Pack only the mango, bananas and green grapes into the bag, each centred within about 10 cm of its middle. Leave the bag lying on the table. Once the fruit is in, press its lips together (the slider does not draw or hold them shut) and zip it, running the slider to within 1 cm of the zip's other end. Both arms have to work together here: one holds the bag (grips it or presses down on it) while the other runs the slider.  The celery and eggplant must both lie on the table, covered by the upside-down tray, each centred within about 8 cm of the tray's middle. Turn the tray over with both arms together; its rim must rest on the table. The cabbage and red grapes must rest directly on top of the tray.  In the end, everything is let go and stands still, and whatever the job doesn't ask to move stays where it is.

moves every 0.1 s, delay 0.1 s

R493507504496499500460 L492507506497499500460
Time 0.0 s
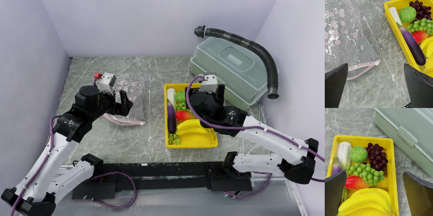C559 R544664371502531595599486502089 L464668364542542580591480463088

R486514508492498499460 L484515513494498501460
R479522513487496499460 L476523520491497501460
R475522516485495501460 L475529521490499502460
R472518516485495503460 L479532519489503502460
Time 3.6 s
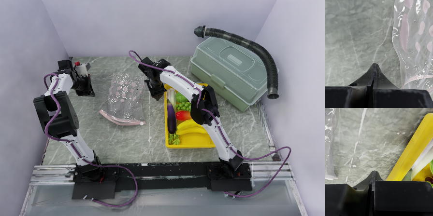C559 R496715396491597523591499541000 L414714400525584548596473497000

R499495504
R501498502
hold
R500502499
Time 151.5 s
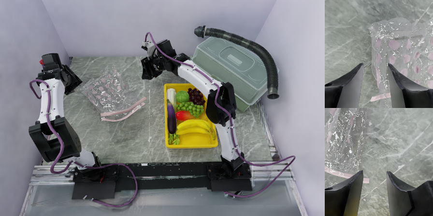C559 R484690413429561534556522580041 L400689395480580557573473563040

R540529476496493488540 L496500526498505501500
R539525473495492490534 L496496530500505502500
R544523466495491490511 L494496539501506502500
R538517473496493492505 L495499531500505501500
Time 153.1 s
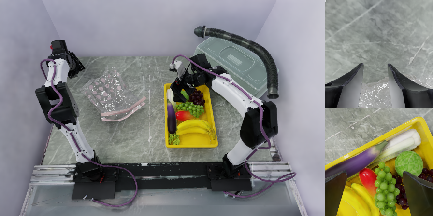C559 R524693387437574523541506591087 L392706428481578560579476556040

R535523464491492493500 L498531512504501504500
R536524462491491493500 L498526510504501505500
R542527457489491492500 L499527508505501505500
R535525462489492493500 L499523506503500504500
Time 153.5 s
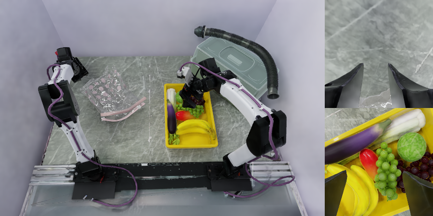C559 R534694381439576521536502593087 L392715430481576562580476555040

R532523462489492494500 L502520501502500504500
R529524463489492494500 L503514498502500504500
R530525462488492494500 L505511495502500503500
R527523464488493495500 L505507494502500503500
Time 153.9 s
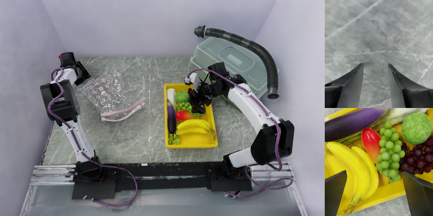C559 R543694375442579520531500595087 L394723429480576561580476555040

R522522467488493496500 L504501497503500503500
R516522471487495497500 L502496499503500503500
R514522473487495497500 L503492497504500503500
R512521475487496498500 L504490496503500503500
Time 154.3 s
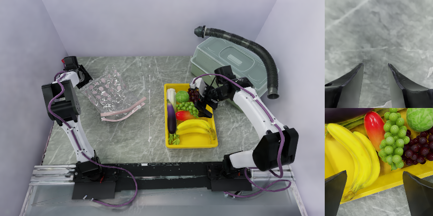C559 R548694372443580518528498596087 L395726428480576561580477555040

R512521475487497498500 L505490493503499503500
R511520475487497498500 L506486494503499503500
R510520475487497498500 L506483494504499503500
R510519475487497498500 L505481495505499503500
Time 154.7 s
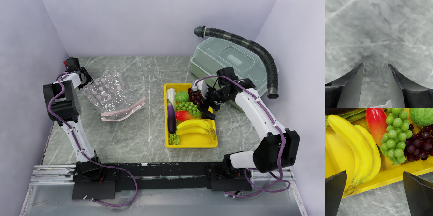C559 R551695370444581517526497597087 L397728426480578560581478555040

R509520476487498499500 L503482496505499503500
R507519478487498499500 L501483498505499502500
R505519480487498500500 L500484500504498502500
R503519481487499500500 L499485500504498502500
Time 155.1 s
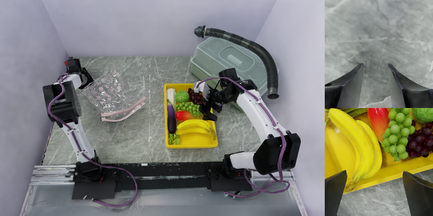C559 R552695369445582517524496597087 L398727425480577561581478554040

R503519482487499500500 L499485499504498502500
R502519482487499500500 L500485499504499502500
R502516484488499500500 L500486500504499501500
R501512489490500500500 L500489501503499501500
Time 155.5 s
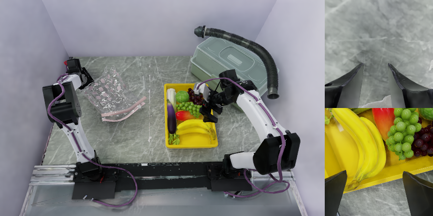C559 R553697366445583513524501597087 L398725425479576562581478554040

R500507493494500500500 L499495501
R500503497 L500502499
L501505498
L501505498
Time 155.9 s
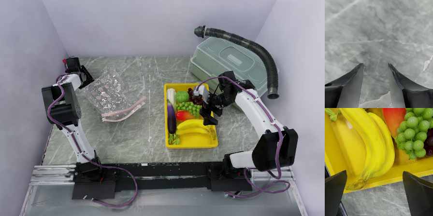C559 R553700364445583507524508597087 L398722425478574564581477554040

L501504499
L500503499
L500503500
L500503500
L500503500
L500503500
L500503500
L500502500
L500503500
L500503500
L500502500
L500502500
L500502500
L500502500
R499514501 L500502500
R499529501
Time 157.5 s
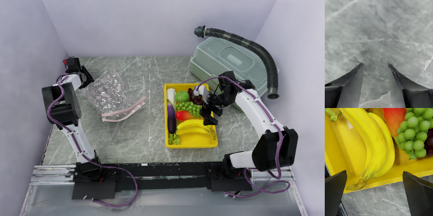C559 R553700364445583507524508597087 L398723425478574563581478555040

R499543500
R498544501
R497534506 L500498501
R497529508503500500500 L500498501
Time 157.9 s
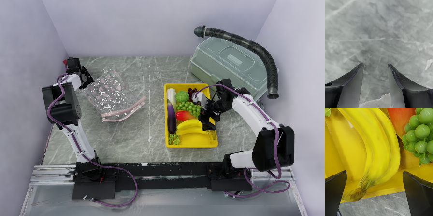C559 R553713362445584505524509597087 L398724425478575563581478555040

R497525508 L500498501
R497524505 L500498501
R498519503 L500498501
R498516502 L500498501
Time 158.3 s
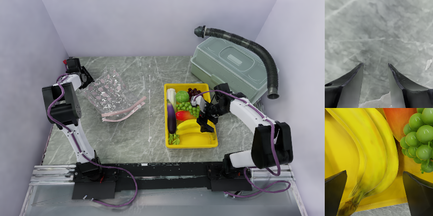C559 R553719364445583507524508597087 L398723425478575563581478555040

R498514501
R498515500
R498515499
R498515499
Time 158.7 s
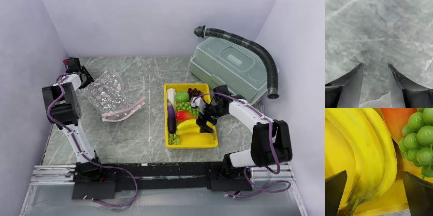C559 R553722364445583508524506597087 L398723425478574563581478555040

R498514498
R498512498
R498509497
R498506497
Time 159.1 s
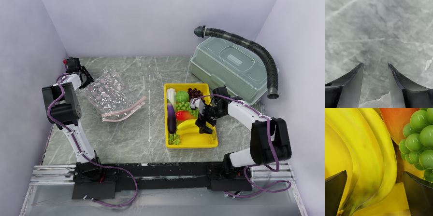C559 R553725365445583509524506597087 L398723425478574563581478555040

R498505496
R499505496
R499505496497500499460
R499505496498500499460
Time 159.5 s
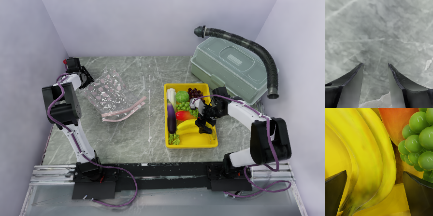C559 R552725365444583508524506597077 L398723425478574563581478555040

R500504497498500499460
R501503498499500499460
R501502498499500499460
R501502498499500499460
